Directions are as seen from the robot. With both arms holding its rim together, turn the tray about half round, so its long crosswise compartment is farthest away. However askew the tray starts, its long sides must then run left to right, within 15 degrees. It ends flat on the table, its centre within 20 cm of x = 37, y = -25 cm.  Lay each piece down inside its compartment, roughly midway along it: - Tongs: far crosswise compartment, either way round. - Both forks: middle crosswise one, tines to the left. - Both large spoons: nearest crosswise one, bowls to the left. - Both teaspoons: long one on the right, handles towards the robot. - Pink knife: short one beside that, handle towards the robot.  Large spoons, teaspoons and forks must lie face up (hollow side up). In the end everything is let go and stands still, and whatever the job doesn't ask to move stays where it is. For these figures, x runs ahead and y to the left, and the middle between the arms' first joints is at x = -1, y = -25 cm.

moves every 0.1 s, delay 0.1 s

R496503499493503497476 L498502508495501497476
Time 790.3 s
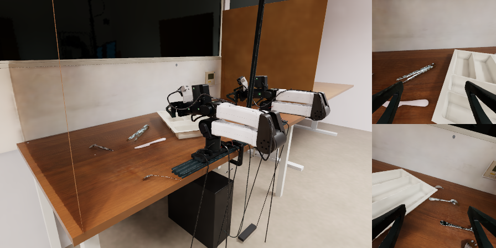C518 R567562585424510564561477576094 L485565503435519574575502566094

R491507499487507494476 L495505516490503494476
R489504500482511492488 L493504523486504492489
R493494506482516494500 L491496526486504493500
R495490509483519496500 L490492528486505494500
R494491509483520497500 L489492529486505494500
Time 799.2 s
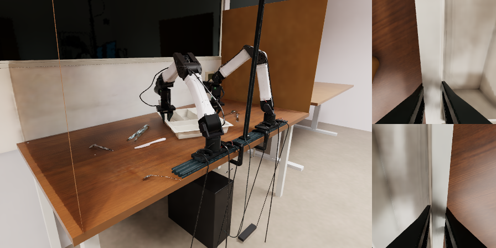C518 R543601579496599510595501532020 L469600553497600508595500532024

R500469505501495500500 L502469493501495501500
R497464510502491502500 L503461489502492503500
R492470516504484504500 L507464479503486505500
R488476521504478506500 L511467471504481506500
R488481521504481506500 L508473476504484506500
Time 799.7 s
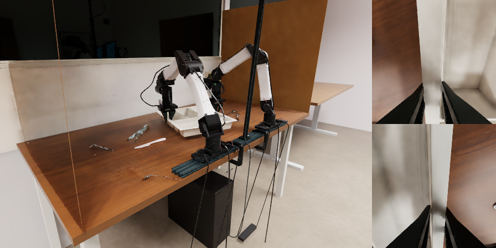C518 R545596579500600506592498540020 L473596546501600504591497542024

R487483521504480505500 L511478476504483506500
R486485522505478504500 L515482474504480506500
R486487520504481504500 L512484477503483506500
R485489519503480503500 L514485476502482506500
R483490520503478503500 L518487475502480506500
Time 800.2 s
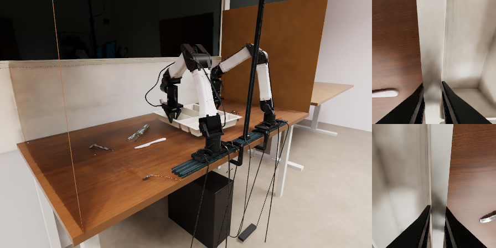C518 R542594583496600506580499560020 L481593534499600505578498562023

R484490517503481503500 L515487478502483506500
R483490516504480504500 L518486478502482506500
R481489517504478504500 L521487478502480506500
R482490515504481503500 L517488481502483506500
R480490515504479503500 L520489482502481506500
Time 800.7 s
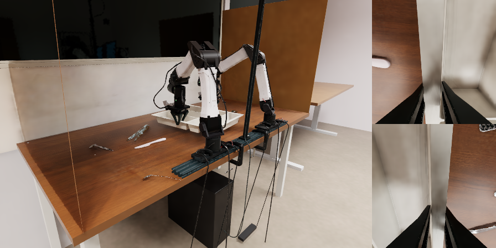C518 R538594586494600504563501578020 L490592524497600503561499579023

R479490514504478503500 L523491481502481505500
R480491512504481503500 L520491483502483505500
R482498511504484503500 L515498487502486505500
R484504510504487503500 L511505491501489505500
R486507510503488503500 L509508492501490505500
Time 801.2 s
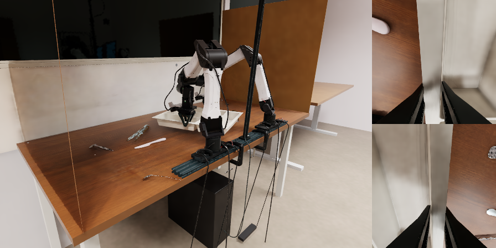C518 R534595588493600502546501589020 L500592517496600502543500590023

R488503509503491503500 L504504494501493505500
R490501508504494503500 L500503496501495505500
R491502508504496503500 L497504498502497506500
R492504507503496503500 L497505498501498505500
R495506505502497502500 L498505497500499504500
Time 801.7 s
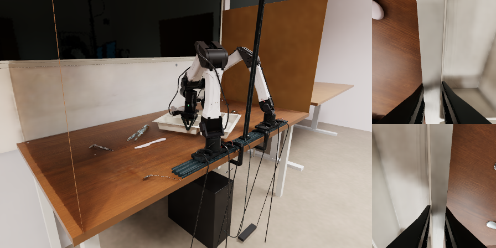C518 R531598589492600503539501592020 L502597516495600503537499593023

R497507504502498501500 L498505496500499504500
R497507504502498501500 L498507497500500503500
R498508505502498501500 L499508497499500503500
R498506505502498501500 L499506497499500503500
R498504504 L498504497499500503500
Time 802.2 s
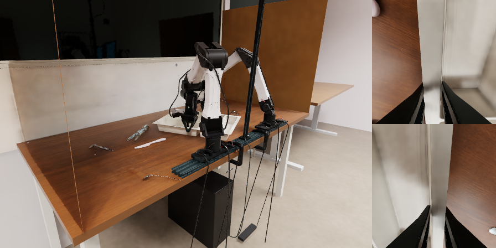C518 R531601589491600502538501592020 L502599516494600504536499593023

R498503504 L498503497498500503500
R498503505 L498502497498500503500
R498502505 L498502497499500503500
R498502504 L498502497499500503500
R498502504 L498502497498500503500
R498502504 L498501497498500503500
R498502504 L498501497
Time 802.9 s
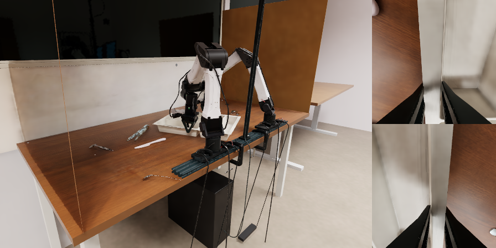C518 R531601589491600502538501593020 L502600516493600504536499593023

R498502504 L498501497
R498502503 L498501498
R498502503 L498501498
R498502503 L498501498
R498502504 L498501498
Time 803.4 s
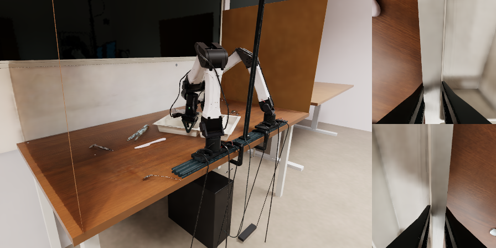C518 R531601589491600502538501593020 L502600516492600504536500593023

R499502504 L498501498
R498502504 L498501498
R498502503 L498501498
R498502503 L498501498
R498502503 L499501498
R499502503 L499501498
R499502504 L499501498
R499502503 L499501498
R498502503 L499501498
R498502503 L499501498
R498502503 L499501498
R499502503502499500540 L499501498500500500540
R499502504502499500540 L499501498500500500540
R502501500499500499531 L504499504502500497526
R501501496497500500511 L508495511506500494507
R500500495497500500506 L509495512506499493500
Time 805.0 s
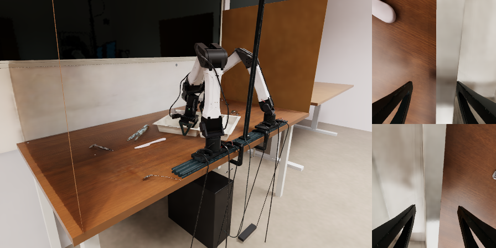C518 R530602591491599507536497593066 L499601512485599498537508593067

R499500495 L509495512506499493500
R499499496 L509495512506500493500
R498499497 L508495511505500494500
R498492498 L503480510504502496500
R498485499 L499466509503504498500
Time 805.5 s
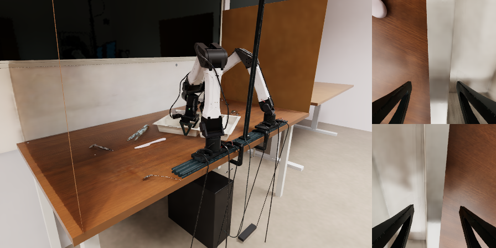C518 R531602590492600505536498593069 L501600514490599500537504593069

R496478501 L495456509504506500500
R491478504502501504500 L494468508504505501500
R492471504503501506500 L487480510503512501500
R496465503503501506500 L482489511500518500500
R503461500503501506500 L477493513499525500500
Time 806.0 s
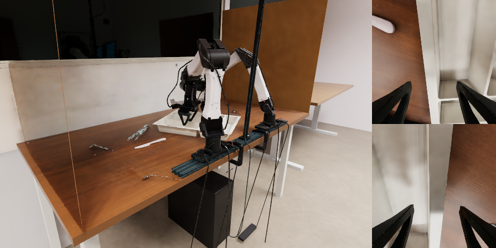C518 R534601589496600502535499594069 L499588518491599505544500590069

R507461499504501507500 L477499515498529500500
R513468496503501507500 L478503514497531500500
R522477492502501505500 L478503515497531500500
R527486490 L477503516498532500500
R527489490 L477503516498532500500
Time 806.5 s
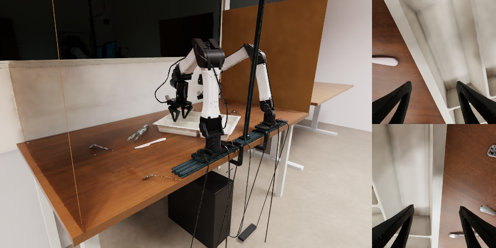C518 R540592586493600504536499593069 L489586525492599507570501571069

R525490490502500503500 L477503515498532500500
R524491491502500503500 L478503516498532499500
R524491492502500504500 L478504515498532499500
R525492493502500504500 L478504515499532499500
R525492492502500504500 L478505515499532499500
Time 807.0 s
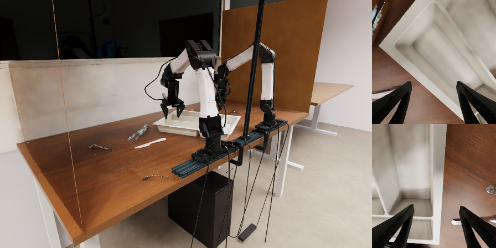C518 R552591581494600503537500593069 L478586532494599509591502541069

R524493491502499504500 L478504515498532499500
R523495491502499503500 L479505515498531499500
R523498491502499503500 L478505516499531499500
R523502492502500503500 L478506515499531499500
R523505492502500503500 L478506516499531499500
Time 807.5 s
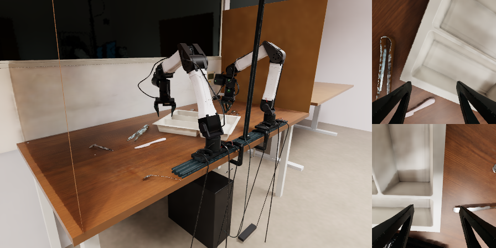C518 R563591576493600503538500593069 L468585539497600509600502506069

R517511494502499503500 L478509515499531499500
R512517496502499503500 L478512516499531498500
R506516498 L485521511499524498500
R504510499 L491527506500517498500
R500506501 L497528503500511498500
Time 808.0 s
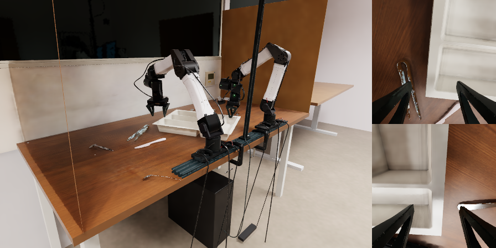C518 R569598574492600504538499593069 L459588545500600509596503473069

R499505501 L499525501499507497500
R500504501 L502526498498505496500
R500504500 L502526497498504496500
R500505500 L502525496498503496500
R500505500 L503525494497502496500
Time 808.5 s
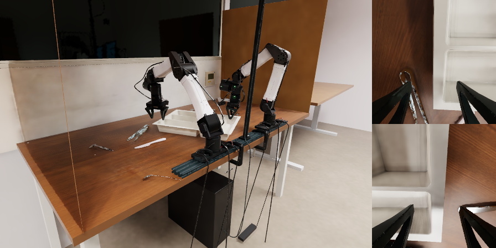C518 R569599574491599505538499593069 L457592548499599511593505465069

R501505500 L504526494497502496500
R500504500 L504526494497502496500
R500503500 L505523493497502495500
L505521493497501495500
L505519493497500496500
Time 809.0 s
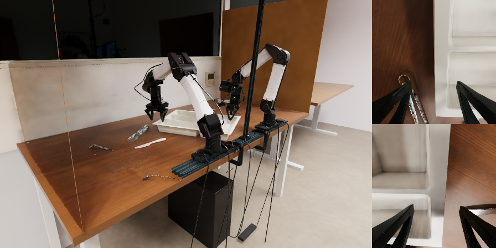C518 R569601574491599505538499593069 L457595548499599511593505463069

L505518493497500496500
L506517493497500496500
L505517493497500496500
L504514495498500496500
L502509497
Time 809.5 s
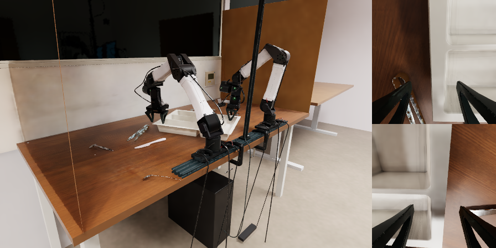C518 R569601574491599505537499593069 L458598547501600509593502463069

L501503499
hold
hold
hold
hold
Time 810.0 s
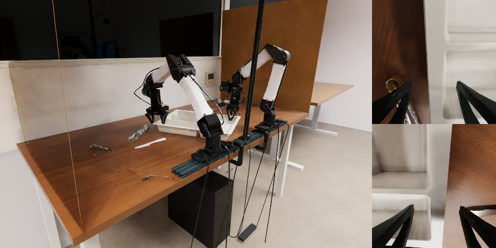C518 R569602574491599505537499593069 L458600546503600508593500463069

R500499501500500500495 L500499500500500500495
R500499501500500500495 L500500500500500500495
R500499500500500500491 L500500500500500500491
R499499500500500500491 L500500500500500500491
R499499500500500500491 L500500500500500500491
R499499500500500500491 L500500500500500500491
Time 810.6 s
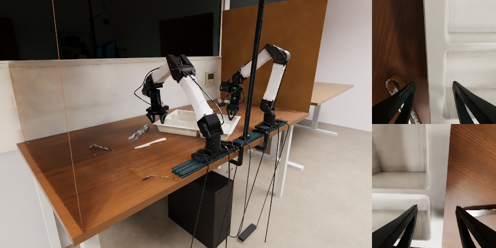C518 R569601574491599505537499593057 L458600546503600508593500462056

R499499500500500500491 L500500500500500500491
R499499500500500500491 L500500500500500500491
R499499500500500500491 L500500500500500500491
R499499500500500500491 L500500500500500500491
R500499501500500500491 L500500500500500500491
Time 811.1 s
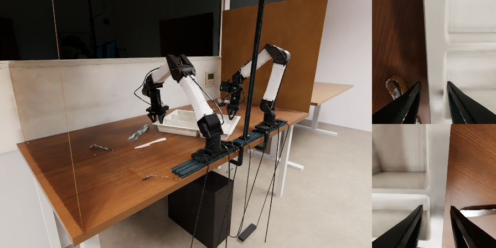C518 R569601574491599505537499593041 L458600546503600508593500462039

R499499501500500501491 L500500500500500500491
R499499501501500501491 L500499500500500500491
R499499501501500501491 L500500500500500501491
R499499501501500500491 L499499500499500501491
R500500501500500500491 L498499499499500501491
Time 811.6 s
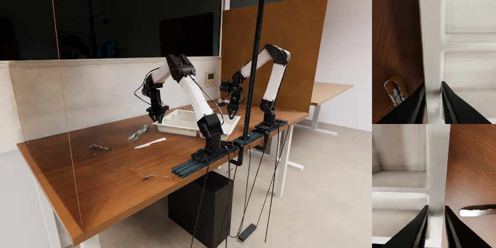C518 R569601574490599504537500593024 L459600546504600509593499462022

R500500502501500500491 L497499500499500502491
R500500502501500500491 L497499500499500502495
R501500502501500499495 L497499500499500502495
R501500501501500499495 L498498500500500502495
R500489503501499500495 L498488500500500502506
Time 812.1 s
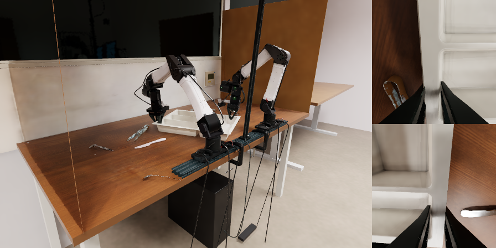C518 R569601574490599504537500593020 L459600546505599509593499463020

R499479504501499500506 L498478499
R490470516502495500500 L494469495500495502500
R480467528503491501500 L488461494502492503500
R471476539503487502506 L485465492503489504500
R469487540502485502500 L485470489504487505506
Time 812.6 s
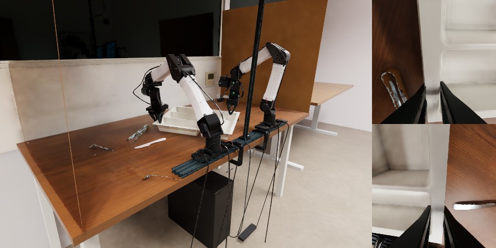C518 R567593578492600503533500594018 L458597544507600505595495468019

R470494539501484502500 L488473488504486505500
R479496527501488501500 L493475490503490504500
R478497527501488501500 L496477488504489504500
R475497529501486501506 L497480486504487504500
R469498535501484501500 L498479482504485504500
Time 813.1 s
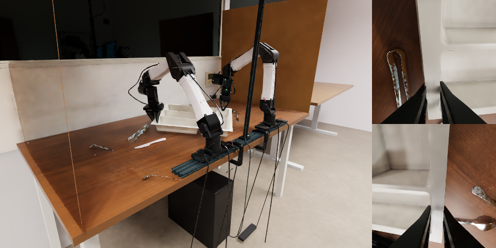C518 R557592590491600501517500599018 L456595538505600505599496484018

R477497527501488501500 L498479489504489504500
R476497526502487501500 L501479487503488504500
R473497529502485501500 L505481484503486504500
R469498531501483501500 L506481480503484504500
R466499531501481501500 L511481476503482504500
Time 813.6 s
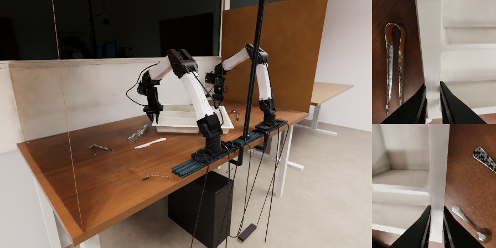C518 R547591600491600499498501600018 L456595531503600506600497502019

R464498530501479501500 L516482473503480504500
R470499524502482502500 L515483478503483503500
R471499519502483502500 L518484476503484503500
R472499516502482501500 L523486474503483503500
R473500515502483501500 L523487473503483503500
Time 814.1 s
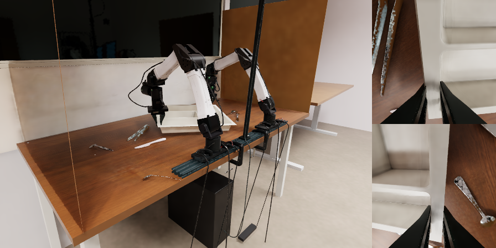C518 R535591609491600496475502597017 L463593521500600506597498525018

R474501510502483502500 L525487472502483503500
R475501507502484501500 L527489472502483503500
R475501505502483501500 L530490471502483503500
R482501505502488501500 L520491480501487503500
R484502503502489501500 L520492481501488504500
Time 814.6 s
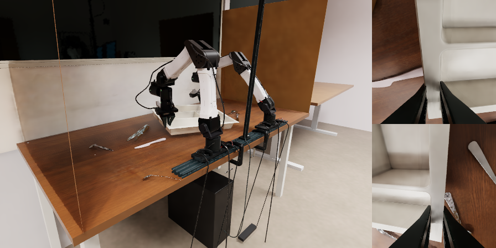C518 R526591611491599494455501589017 L475591509499600507589498545018

R484502501502488500500 L526494479501487503500
R482503499502485500500 L533494473501485503500
R486503500502489500500 L523494481501488503500
R487504499501489500500 L524495481500488503500
R487505497501488500500 L529497479500487502500
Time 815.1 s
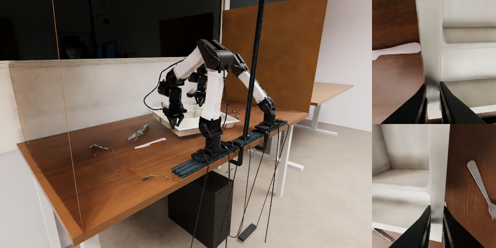C518 R521590609491599493442501582017 L485590501496600507582499558018

R485505493501486500500 L536497474500485502500
R487505495502489500500 L525497481500488502500
R488511496502491500500 L521504485500489502500
R490516497502492500500 L519511487500491502500
R490520496501492499500 L520514486499491502500
